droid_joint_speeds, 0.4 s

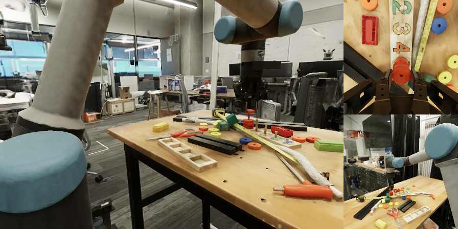R joints -187 -69 86 -107 -90 103, 641 56 91, 0 0 -100, -94 34 0, 33. Camera -15 -306 218, 62 76 -21, 77 -64 -2

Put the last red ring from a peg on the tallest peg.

[0.00, 0.00, 0.02, -0.03, 0.00, 0.00, 1.00]
